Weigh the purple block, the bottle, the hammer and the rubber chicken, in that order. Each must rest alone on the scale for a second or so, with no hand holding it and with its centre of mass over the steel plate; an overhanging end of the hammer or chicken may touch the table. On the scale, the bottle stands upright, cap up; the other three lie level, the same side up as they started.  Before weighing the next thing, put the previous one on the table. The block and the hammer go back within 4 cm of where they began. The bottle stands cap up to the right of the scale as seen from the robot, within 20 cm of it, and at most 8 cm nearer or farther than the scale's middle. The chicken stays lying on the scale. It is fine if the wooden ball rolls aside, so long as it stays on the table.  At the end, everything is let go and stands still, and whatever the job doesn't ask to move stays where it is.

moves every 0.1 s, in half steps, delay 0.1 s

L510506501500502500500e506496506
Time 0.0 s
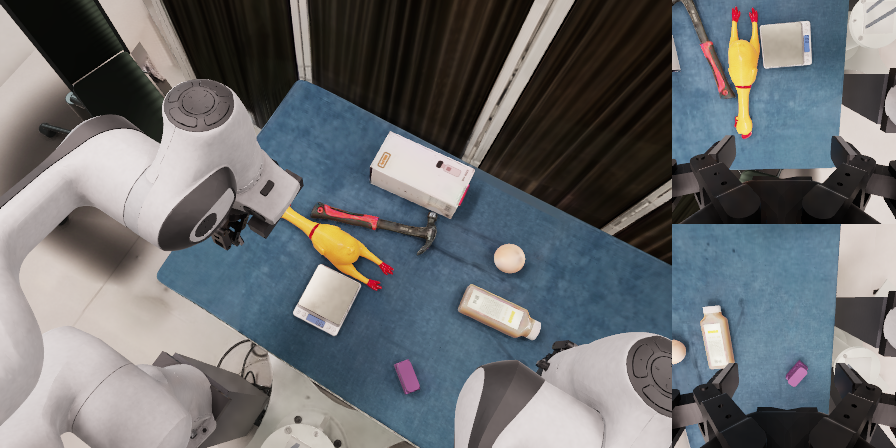C570 R567698253500600498448498415085e504611155 L464696321502600501446502416085e398612222

L539522503502510503500e523484526
L583548502501520506500e548470553
L623578492501528506500e573460580
L647600473498534504500e591462595
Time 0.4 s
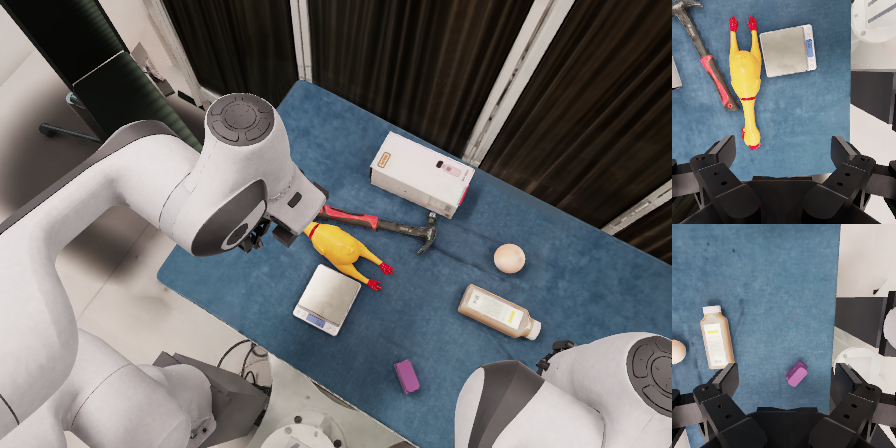C570 R567698253500600498448498415085e504611155 L479705320498600502435500424085e406608231

L659618443496540500500e600474598
L664630407491544496500e610486600
L658634374487542494500e614502598
L636626349483538491500e608514587
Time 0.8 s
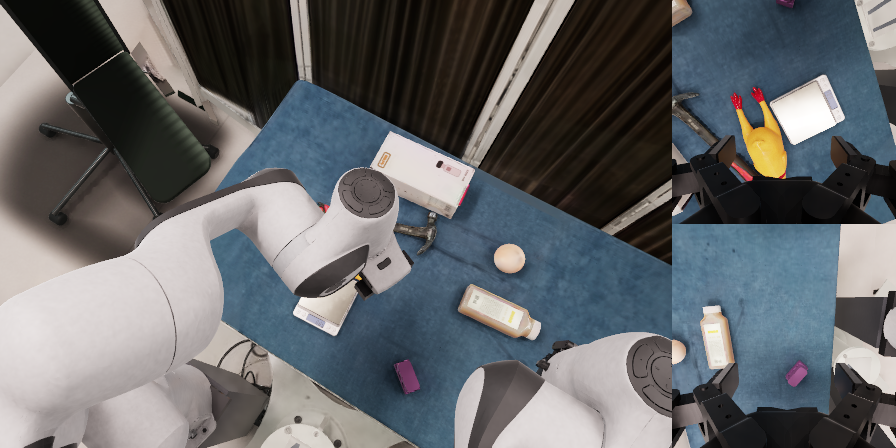C570 R567698253500600498448498415085e504611155 L509729304499600498416498446085e425605249

L612608340481532488500e596524575
L583584350481526488500e580528557
L555558381484518489500e558524542
L530530433490510494500e532516527
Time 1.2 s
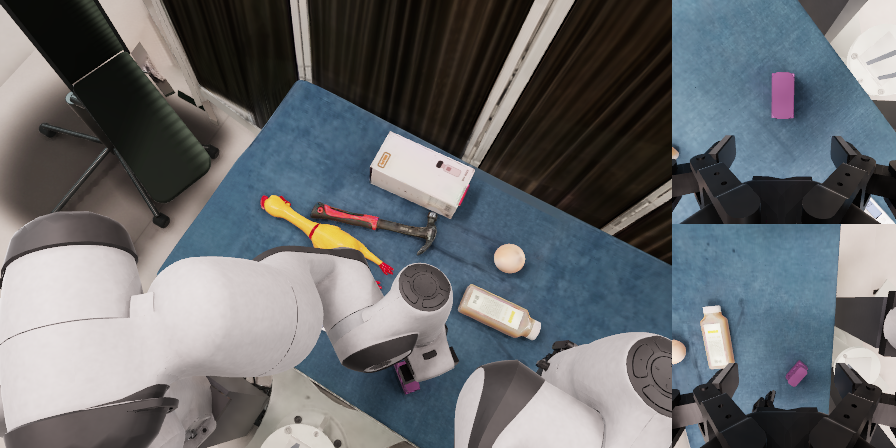C570 R567698253500600498448498415085e504611155 L530750271505599484405499468085e444609263

L509510480e511506510
L504498502
hold
hold
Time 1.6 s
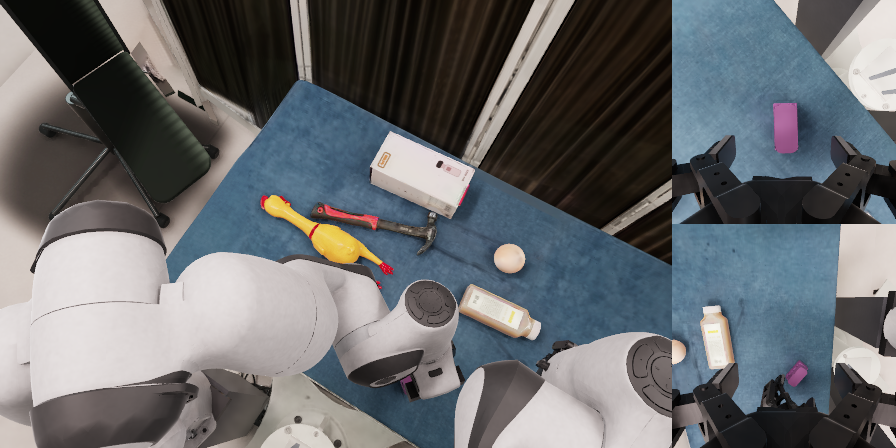C570 R567698253500600498448498415085e504611155 L533753266506598481404500470085e447610266

hold
L496518498500498500473
L495538496500496500473
L499548494500494500476
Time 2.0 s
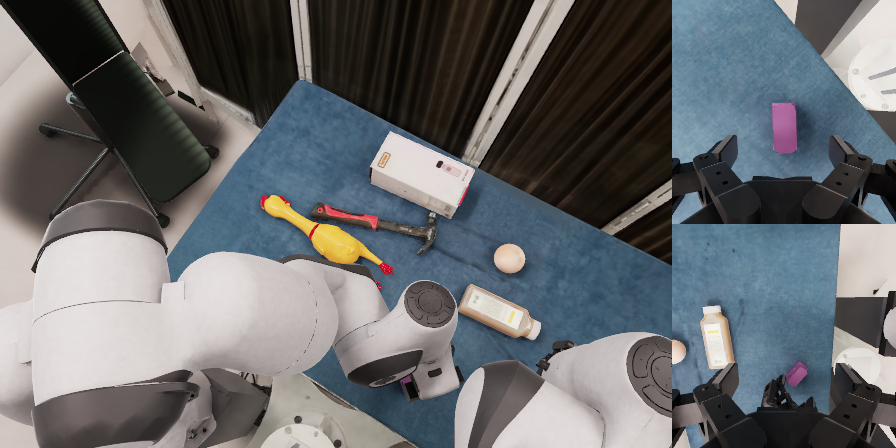C570 R567698253500600498448498415085e504611155 L532755265505598481405499470078e448611267

L503540493499496498485
L505526497502498499494
L502520496
L502520496
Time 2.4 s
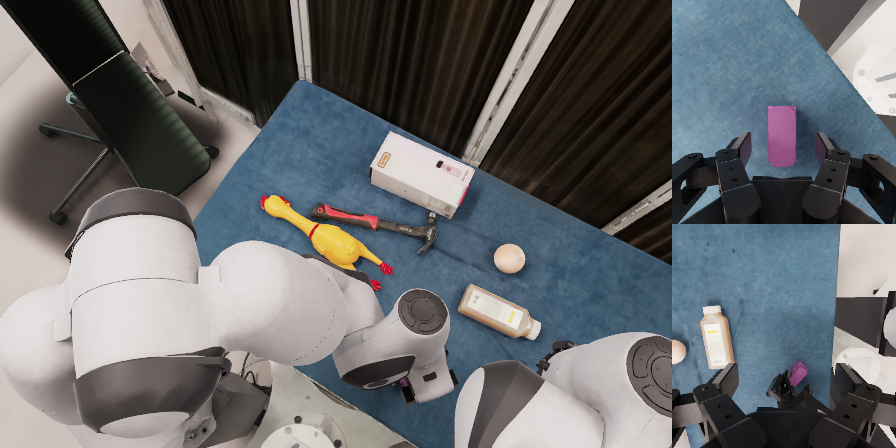C570 R567698253500600498448498415085e504611155 L532762264506598481405500468058e453614271

L505518497
L504516500
L505516497
L502514496
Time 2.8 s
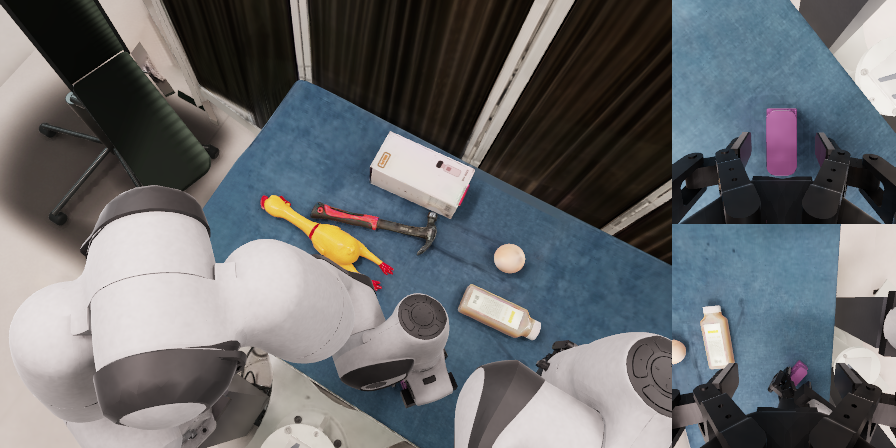C570 R567698253500600498448498415085e504611155 L532765264506598482405500468058e456616272

L503510498499498498460
L503506501499498498460
L502504499500500500460
L501502497500500500460
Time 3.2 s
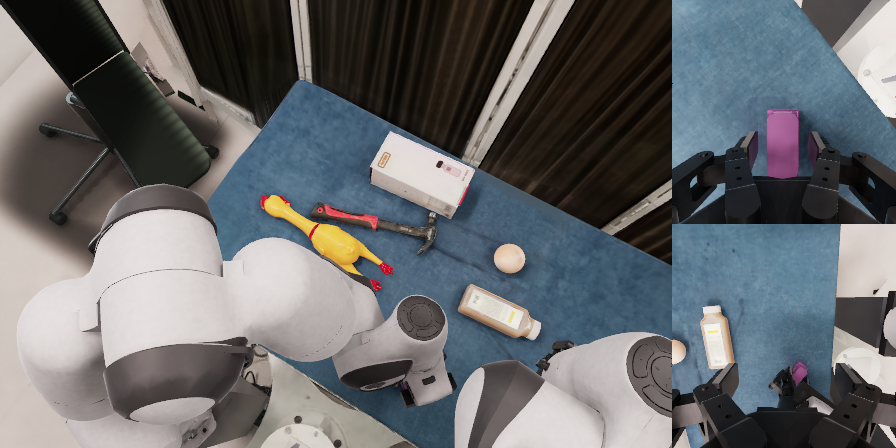C570 R567698253500600498448498415085e504611155 L532767263507598481406500467042e457617273

L502502499500500500462
L501502502500500500471
L500502500500500500472
L500502500498500501472
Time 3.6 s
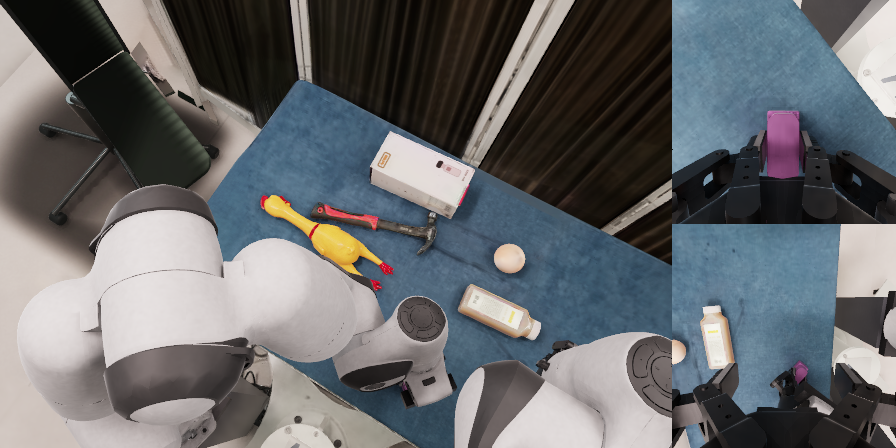C570 R567698253500600498448498415085e504611155 L532767263507598482405500467029e457617273

hold
L492478510
L484454516
L468450533502498499490
L457466537502496499490
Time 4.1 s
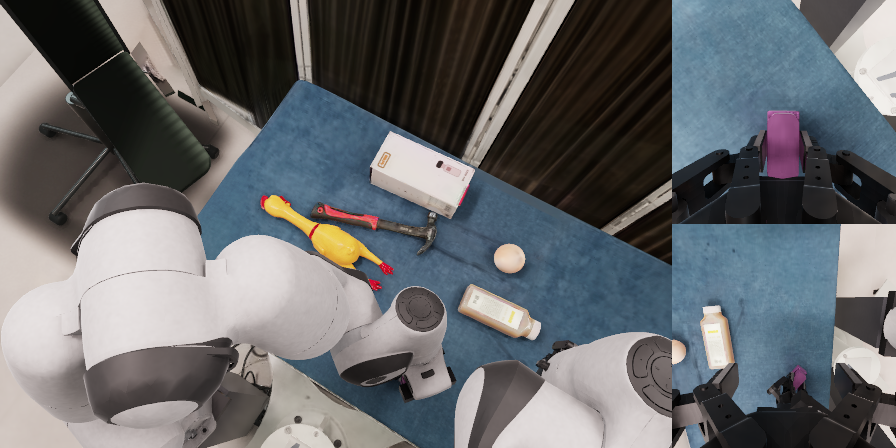C570 R567698253500600498448498415085e504611155 L530760267507598482406500467029e452614272

L454488539500496500490
L457490544498496501490
L460488542500496500490
L456490540500496500490
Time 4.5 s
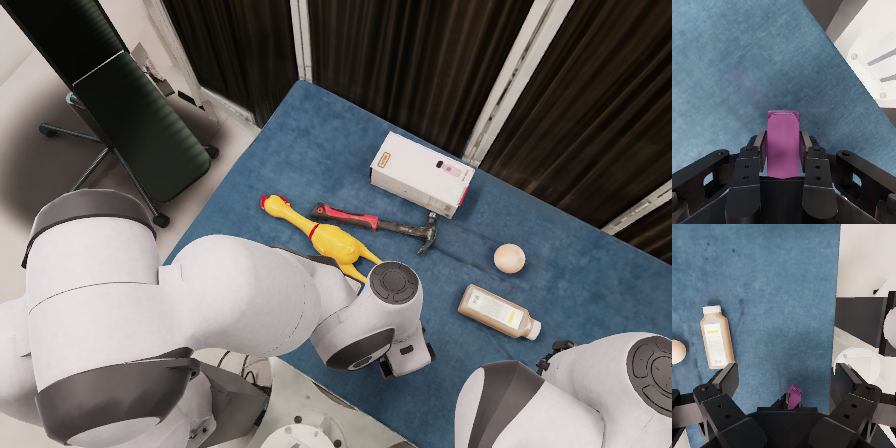C570 R567698253500600498448498415085e504611155 L522759276507598481407500464029e445610269

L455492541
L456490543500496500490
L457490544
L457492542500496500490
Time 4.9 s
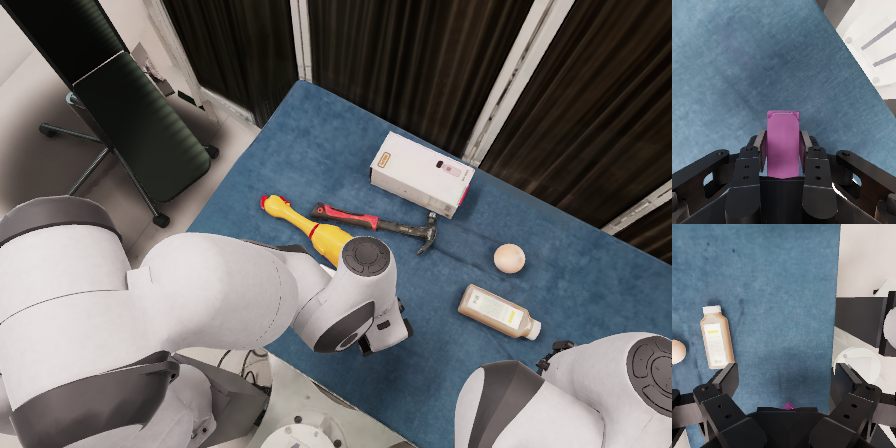C570 R567698253500600498448498415085e504611155 L512757286508598482408500461029e440608266

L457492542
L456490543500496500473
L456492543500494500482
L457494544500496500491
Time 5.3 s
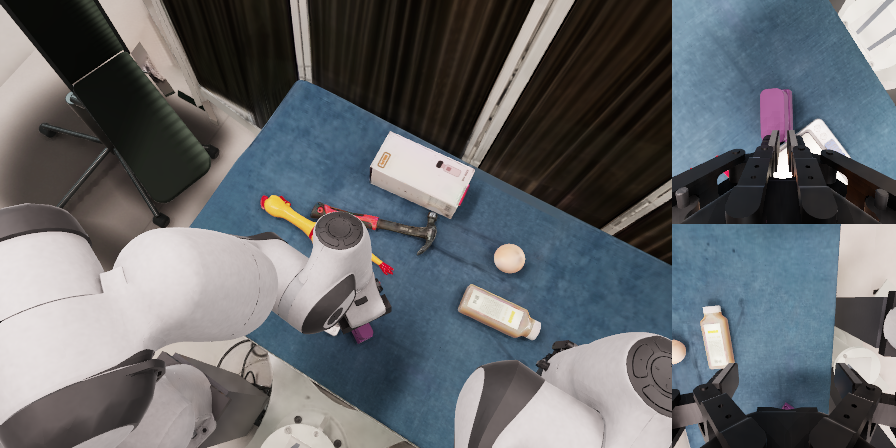C570 R567698253500600498448498415085e504611155 L504756294508598482409500458006e437607264

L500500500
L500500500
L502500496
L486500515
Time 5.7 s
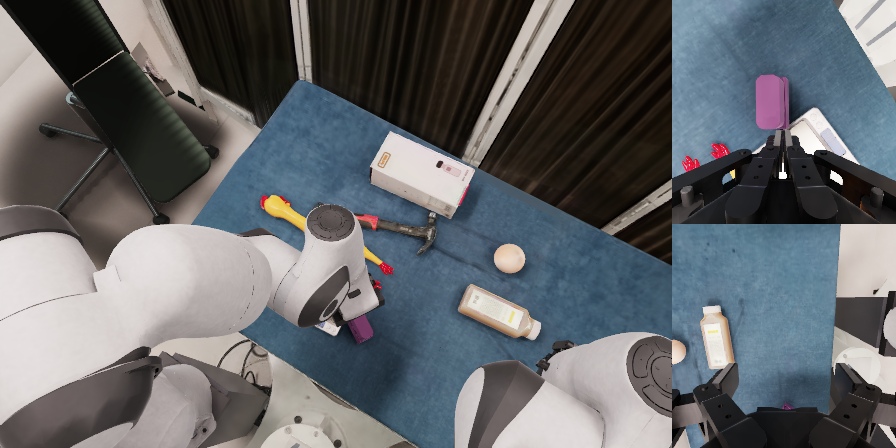C570 R567698253500600498448498415085e504611155 L501756298509598482410500456002e436607264

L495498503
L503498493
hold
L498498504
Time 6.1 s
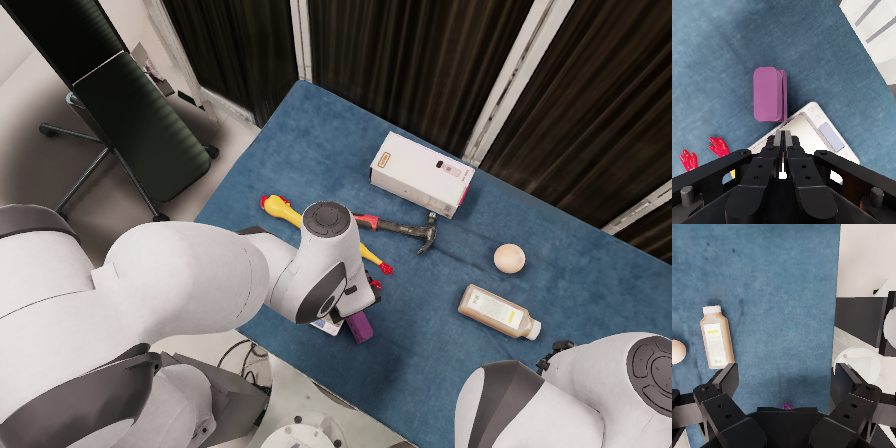C570 R567698253500600498448498415085e504611155 L501756298509598482410500457002e436607264

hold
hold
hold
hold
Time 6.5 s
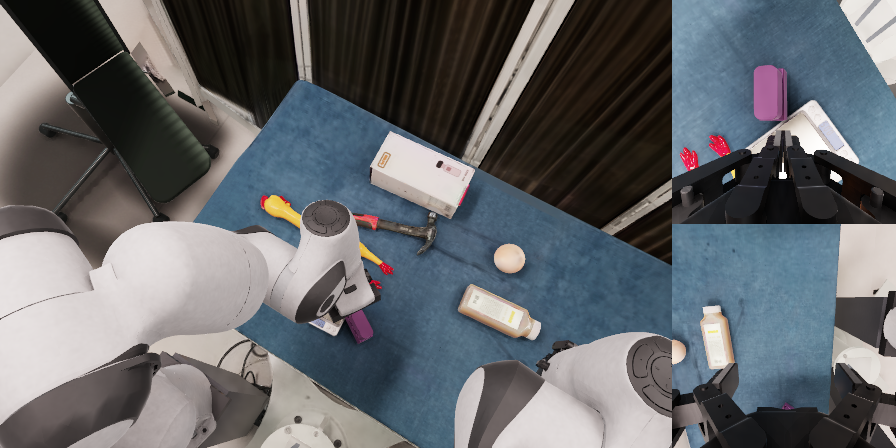C570 R567698253500600498448498415085e504611155 L501756298509598482410500457002e436607264

L507498496500500504540
L515496491501498509540
L529494485498498513540
L533496481498498515540
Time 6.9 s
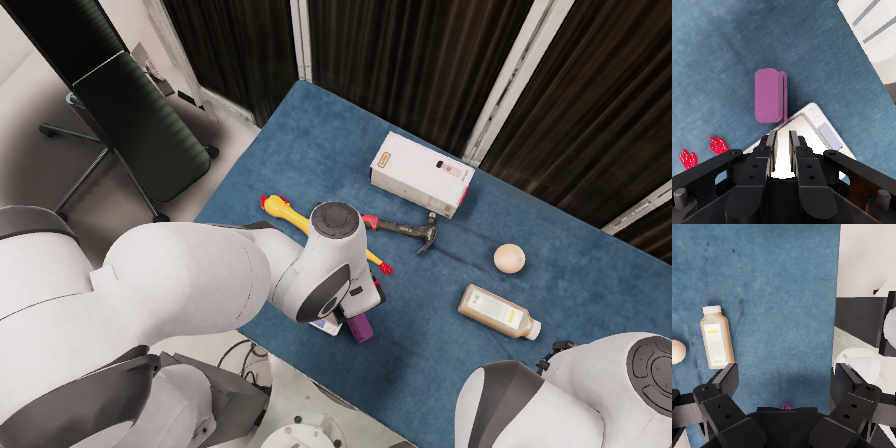C570 R567698253500600498448498415085e504611155 L502755297504598482410496456017e437607265

L538502478498496520537
L545506471498496524530
L531526474499498522521
L513538487499498514513
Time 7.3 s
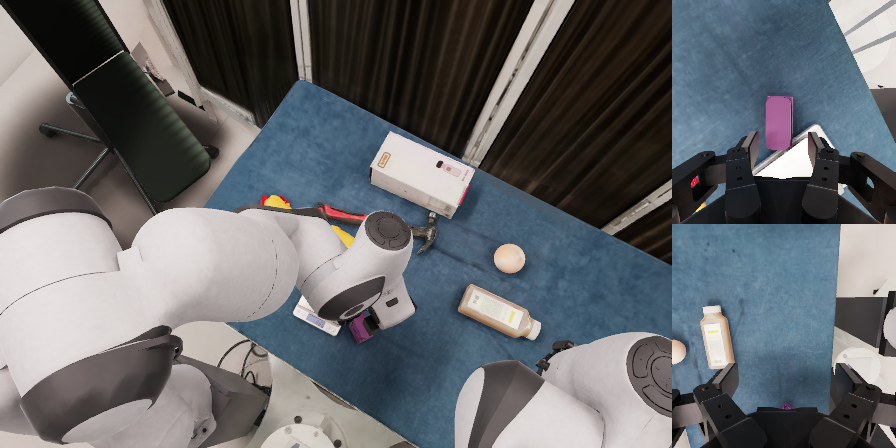C570 R567698253500600498448498415085e504611155 L509756291490598480413482455049e441609270

L497540495501498509505
L500528496
L506520494
L501520497
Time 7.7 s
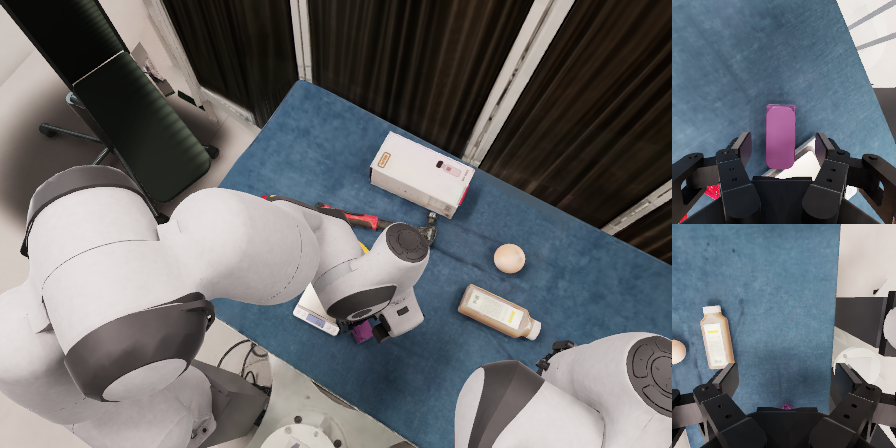C570 R567698253500600498448498415085e504611155 L509762289484597480414477454058e446613277

L499520498
L500516496
L501516495
L500516496
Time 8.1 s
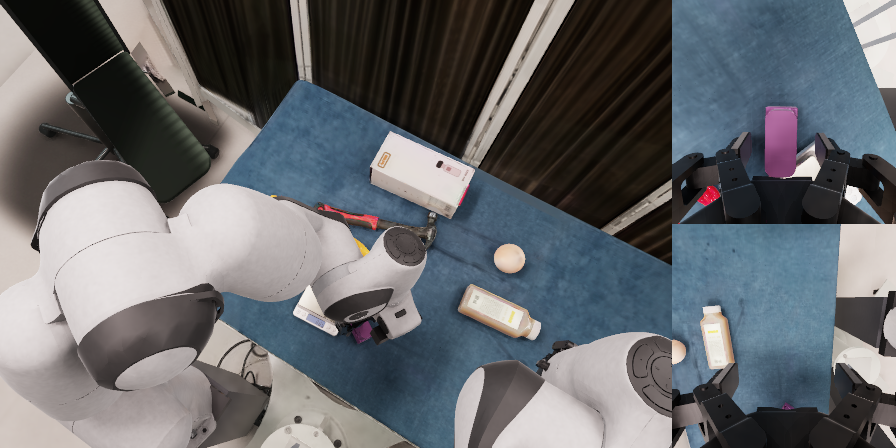C570 R567698253500600498448498415085e504611155 L509766289484597480414477454058e448614279

L502512499
L502506499499500498460
L503504498500500500460
L503504498500500500460
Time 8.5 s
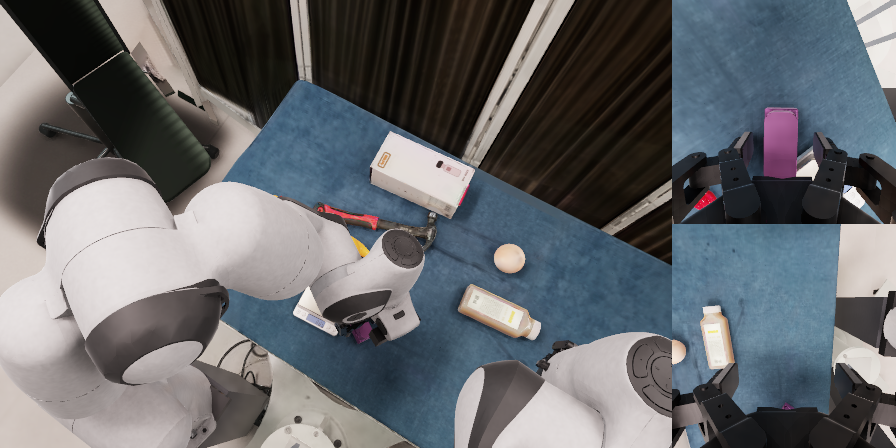C570 R567698253500600498448498415085e504611155 L509767289484597480414477454051e448615280

L503504498500498500460
L504502500500498500463
L503502498499500498470
L502502499499500498471
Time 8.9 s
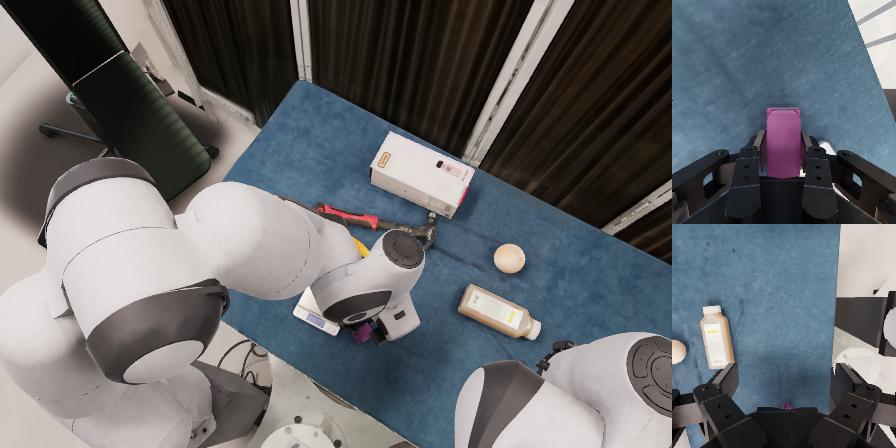C570 R567698253500600498448498415085e504611155 L509767289484597480414477454029e449615280

L502502499500500500471
hold
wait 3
L494478506
L487452513501500497490
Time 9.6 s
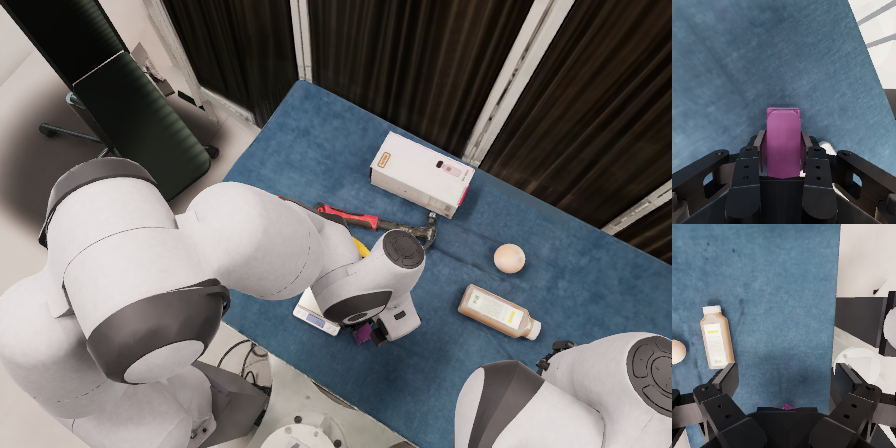C570 R567698253500600498448498415085e504611155 L509767289484597480414477454029e448614279

L471446529502500487490
L460460538502502480490
L454486539500502477490
L459490541500500477490
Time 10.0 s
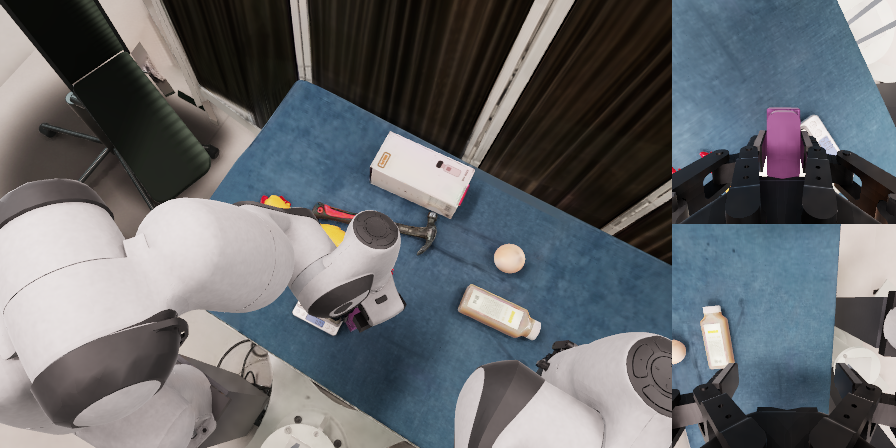C570 R567698253500600498448498415085e504611155 L503759295494598481412486454029e440609271

L461492540501500478490
L460498538502502480490
L470512527503502489490
L480522521
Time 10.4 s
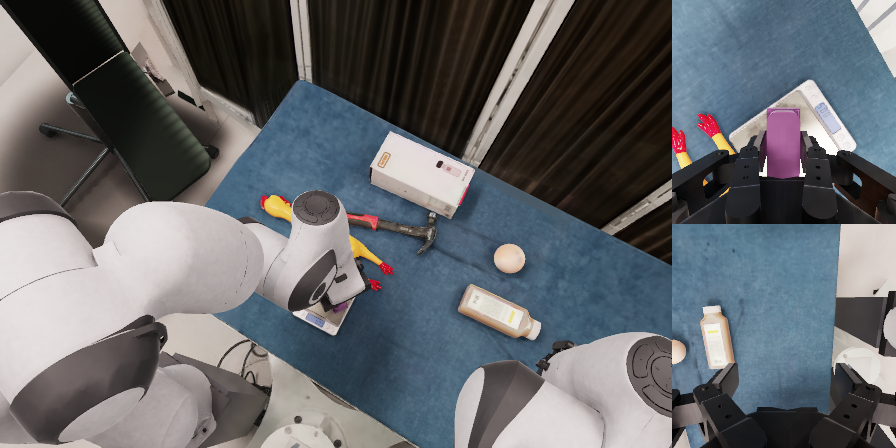C570 R567698253500600498448498415085e504611155 L495759304508598482411499454029e436608269

L495522508
L499518505
L499508503
L501504502
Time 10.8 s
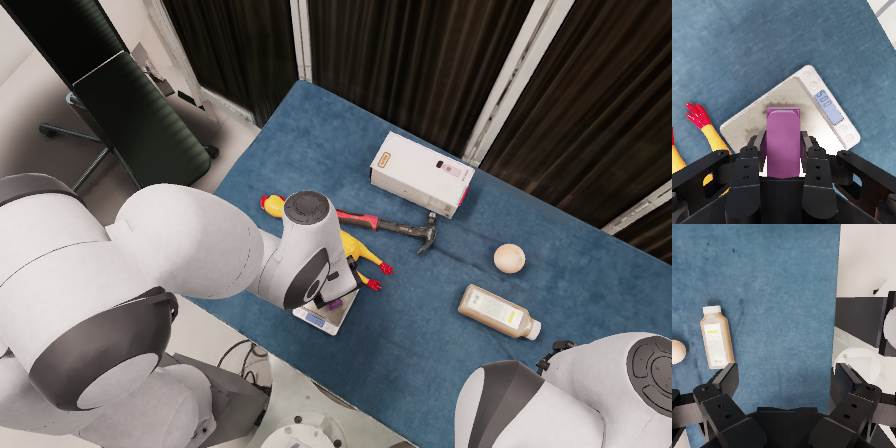C570 R567698253500600498448498415085e504611155 L493764305509598482411500455029e437609274

hold
L501504502
L501502502500500500529
L501502502500500500529
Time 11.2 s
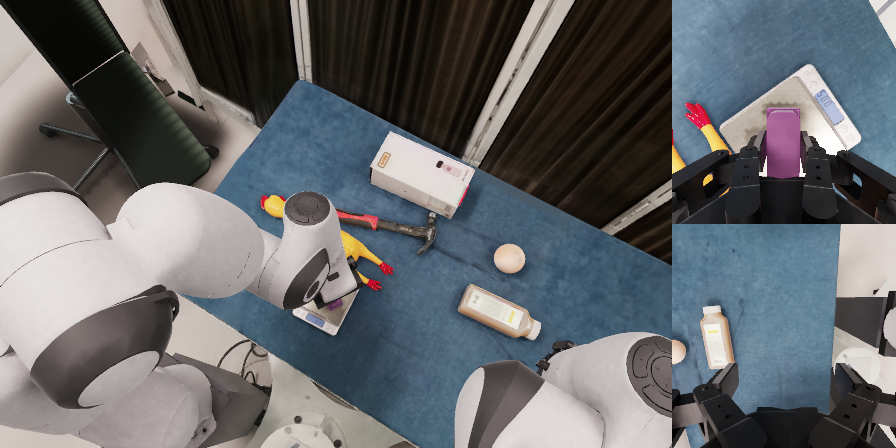C570 R567698253500600498448498415085e504611155 L493764305509598483411500455029e437609274

L499494503499500498529
L498486504500500500522
L495462508500500500514
L495444508500502500506
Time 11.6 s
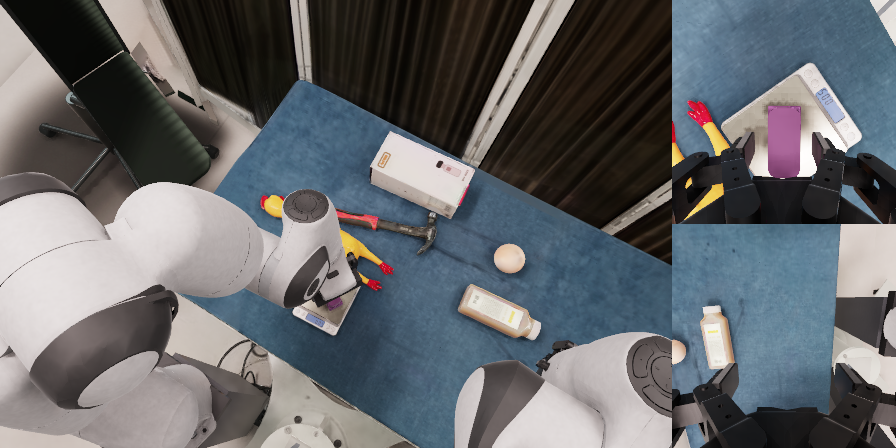C570 R567698253500600498448498415085e504611155 L493762306509598482411500454055e437609273

L496458505
L497486499
L498506497
hold
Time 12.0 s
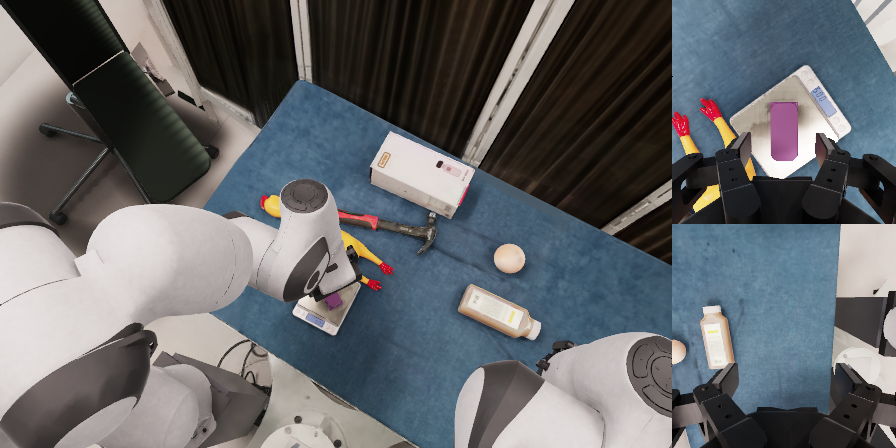C570 R567698253500600498448498415085e504611155 L493757307509598482411500455058e434606266

L498496501
L498496501
hold
hold
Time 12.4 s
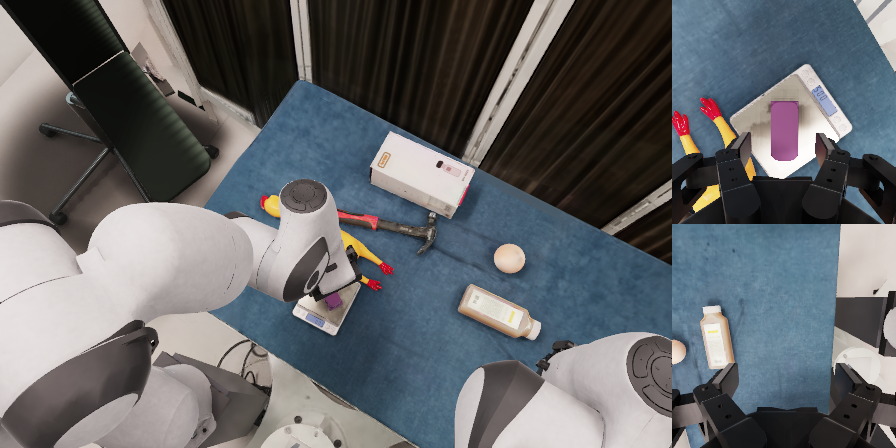C570 R567698253500600498448498415085e504611155 L493757307509598482411500455058e434607267

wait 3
L502520496
L505540492
L505544492
L505530497
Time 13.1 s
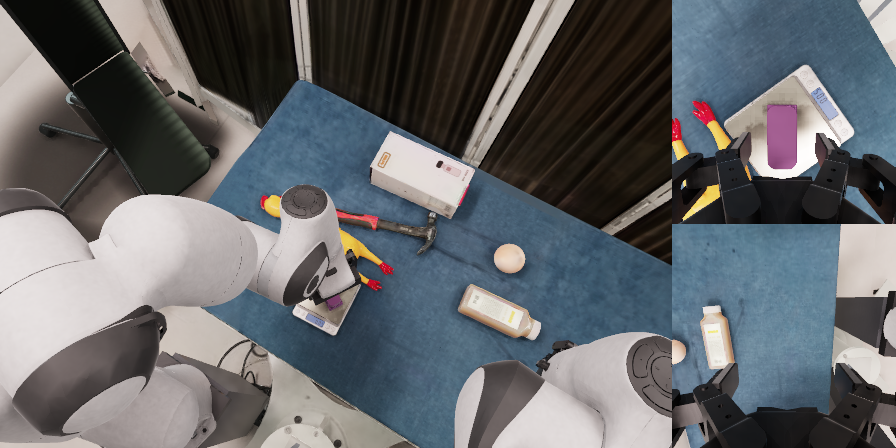C570 R567698253500600498448498415085e504611155 L493761306509598482410500455058e436608270

L504510502
L503508501
L503510501500498500460
L503508501500498500460
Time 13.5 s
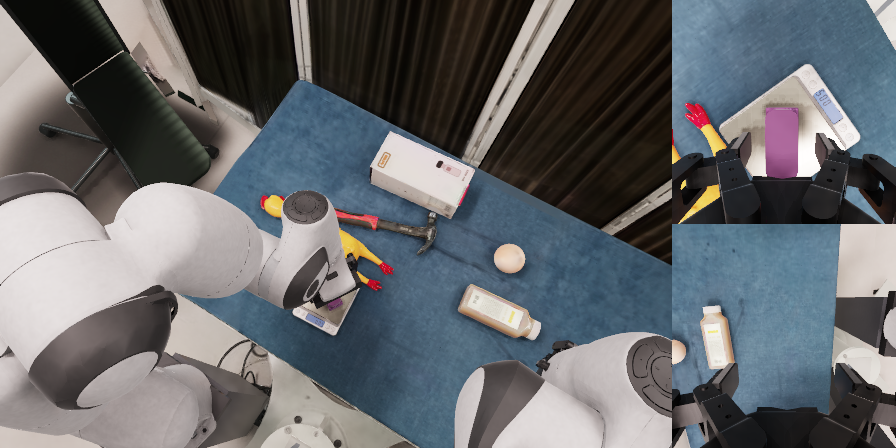C570 R567698253500600498448498415085e504611155 L493764305509598482411500455055e437609274

L503504501500500500460
L503502501500500500460
L501502502500500500463
L501502502500500500470
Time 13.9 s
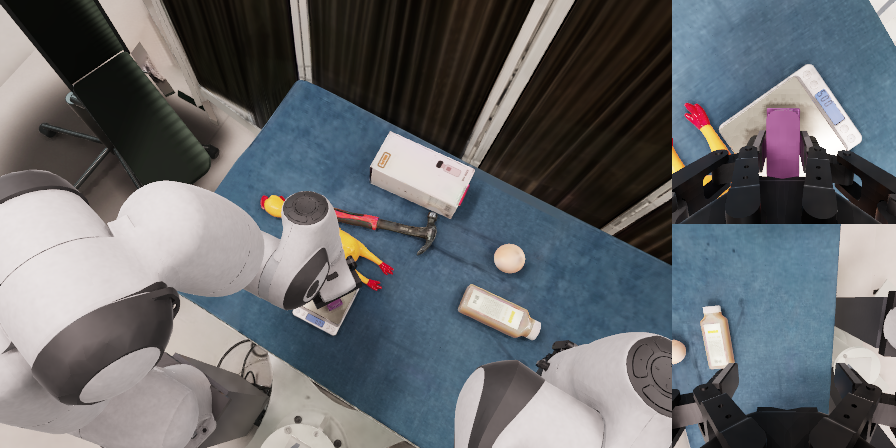C570 R567698253500600498448498415085e504611155 L493764306509598482411500455029e437609274

L509480492500500500471
L518458483500500500471
L531458465500502500490
L537476452501504502490
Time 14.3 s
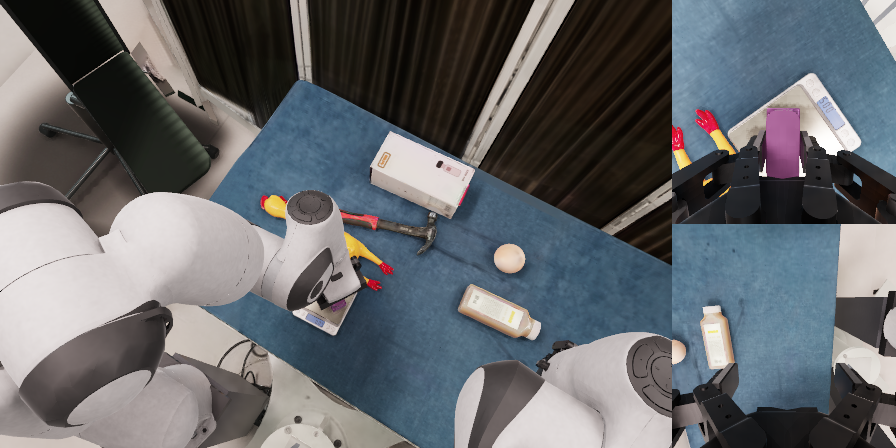C570 R567698253500600498448498415085e504611155 L496759303509598482411500455029e437608271

L539500449
L542502457500504500490
L543502458
L543504456500504500490
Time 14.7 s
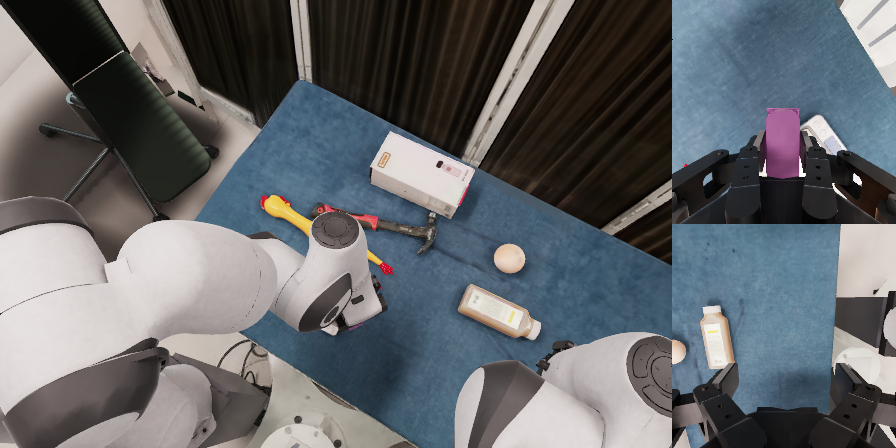C570 R567698253500600498448498415085e504611155 L505758293508598482409500458029e438608267

L542506454500506500490
L541504455
L542504457500504500490
L542504457
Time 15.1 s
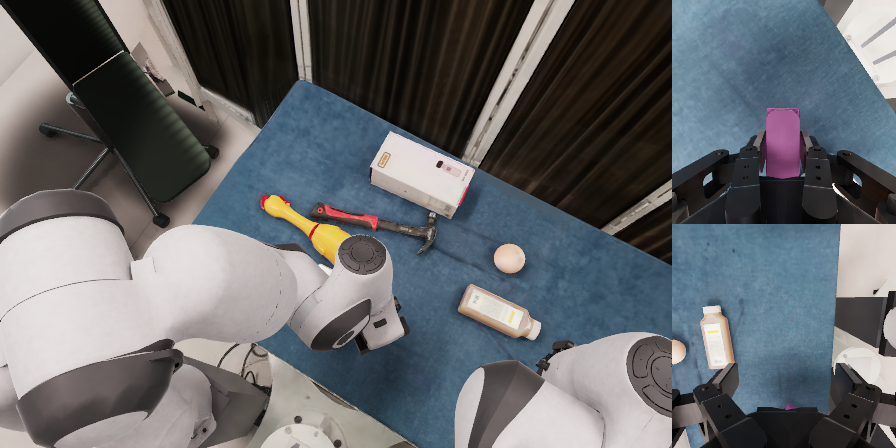C570 R567698253500600498448498415085e504611155 L514759284507598481408500461029e442609269

L543504456500504500490
L542504457
L542506457502504499490
L542506457502506499490
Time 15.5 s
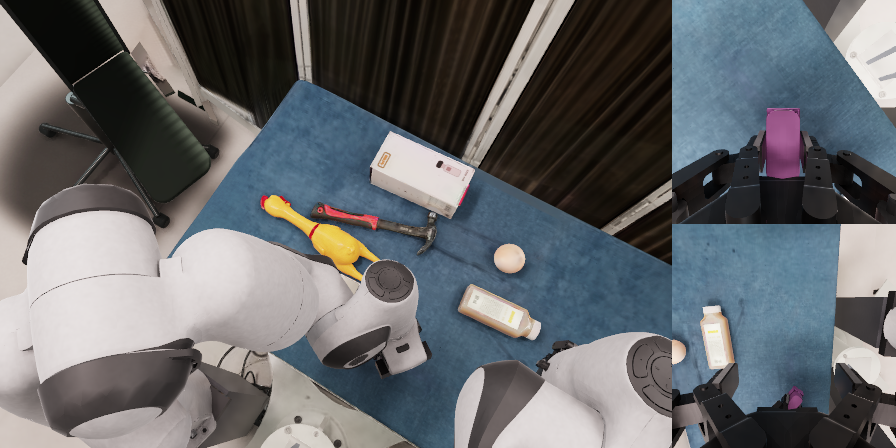C570 R567698253500600498448498415085e504611155 L523760274507598481407500464029e446611271

L525504476
L520506483
L519510482
L527512470500502500490
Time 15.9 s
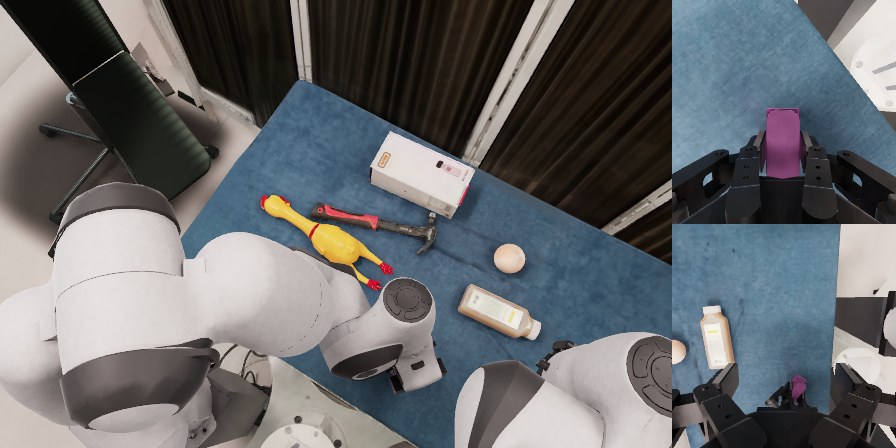C570 R567698253500600498448498415085e504611155 L529762267507598481406500466029e451613272

L518506483
L506510499
L502516499
L505518492
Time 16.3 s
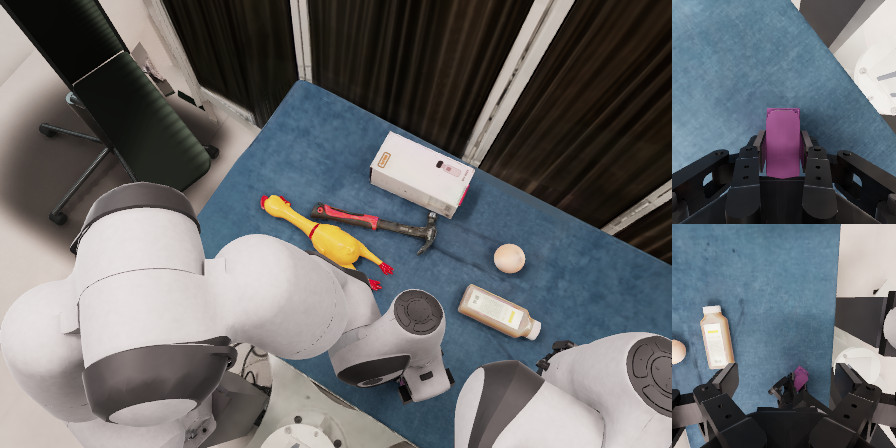C570 R567698253500600498448498415085e504611155 L531764265507598481406500467029e454615273

L507514496
L506510499
L505510497
L506512494
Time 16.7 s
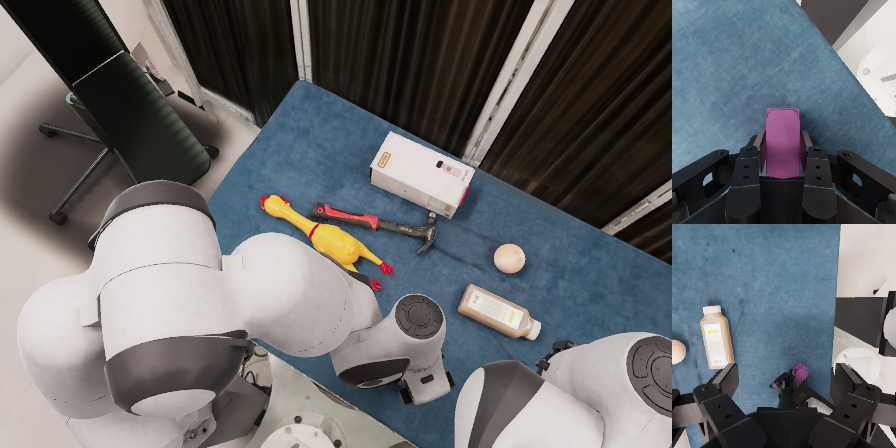C570 R567698253500600498448498415085e504611155 L532768264507598481406500467029e457617274

L503506498
hold
hold
hold
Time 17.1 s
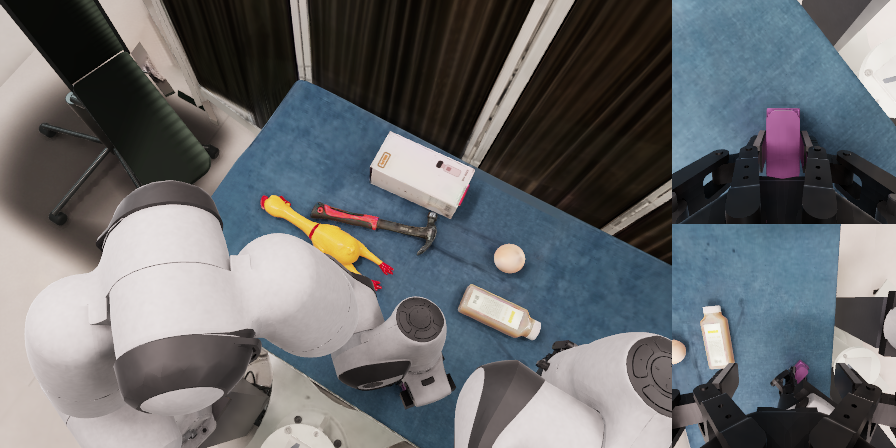C570 R567698253500600498448498415085e504611155 L532769263507598481406500467029e459618275

hold
L500500500500500500529
L500498500500500500529
L501492502500500500529
L499486503500500500522
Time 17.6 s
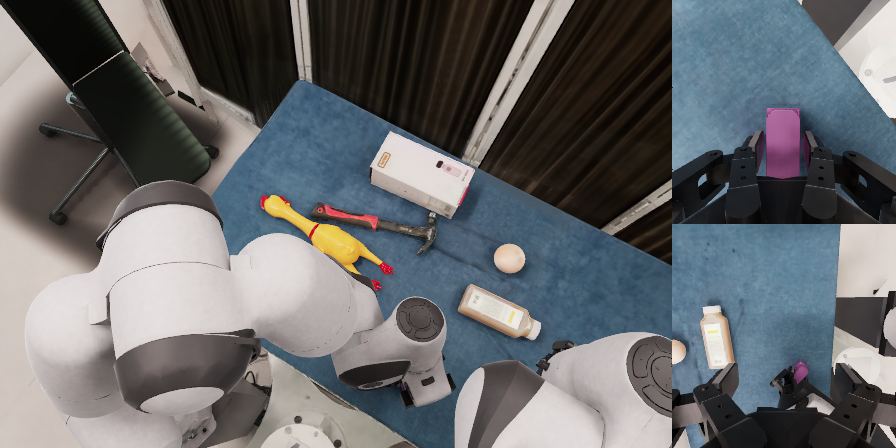C570 R567698253500600498448498415085e504611155 L532769263507598481406500467040e458618274

L492458510500500500514
L483434515500502500506
L461420528
L442422532501500502500
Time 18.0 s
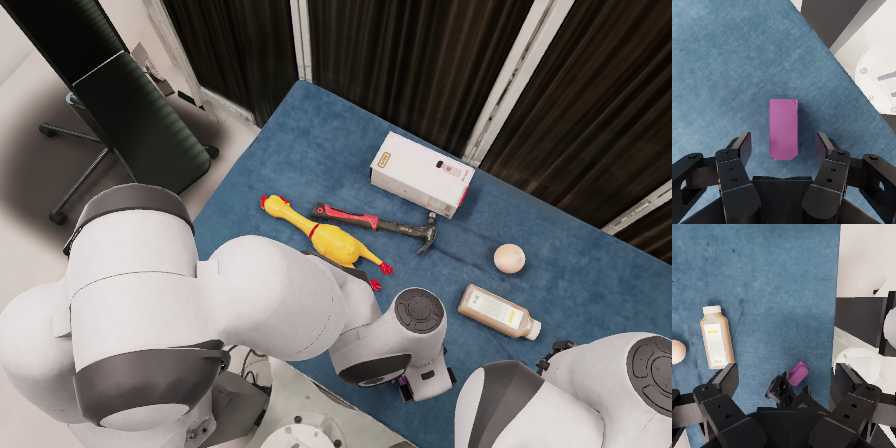C570 R567698253500600498448498415085e504611155 L530757267507598482406501467058e448612267

L425430538
L423434539504502502500
L423436539
L423438539
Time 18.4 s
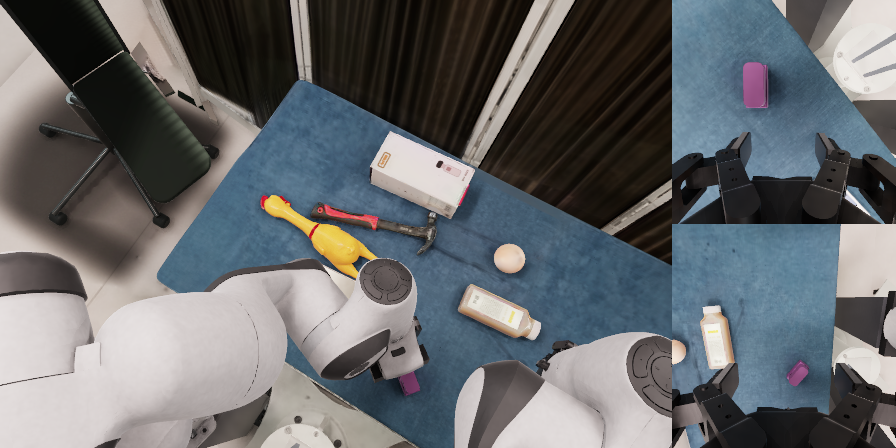C570 R567698253500600498448498415085e504611155 L516745275506599484406500467058e433606250

L421438540500500500500
L423440539503500501500
L424438536
L423438539503500501500
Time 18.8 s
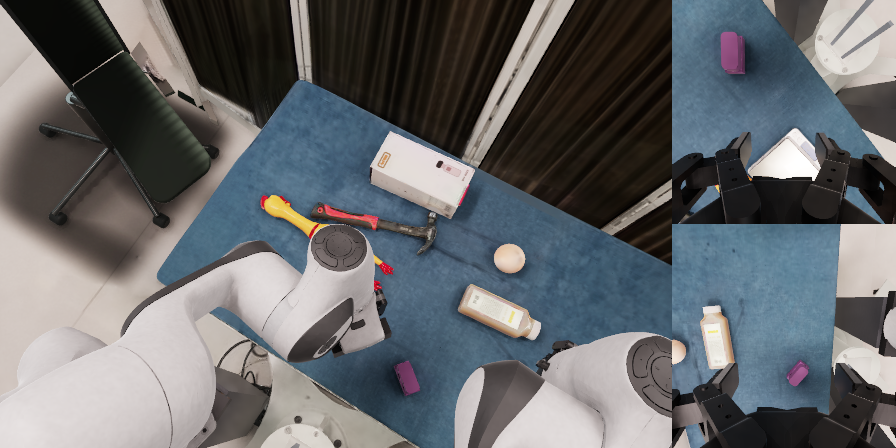C570 R567698253500600498448498415085e504611155 L500732284505599486406500467058e418607231

L420438541
L421440540504502502500
L421440540
L424440541503500501500
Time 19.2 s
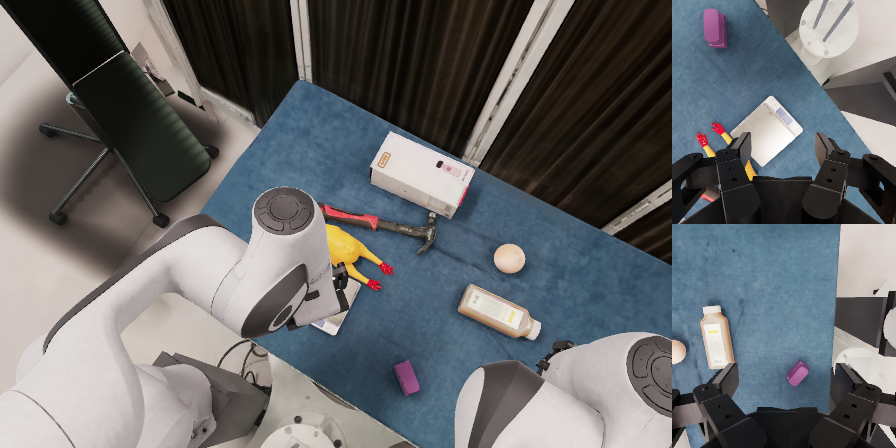C570 R567698253500600498448498415085e504611155 L484719293505599488406500467058e407613217

L421438540501500502500
L423438539502502503500
L423436539
L424438541503500501500
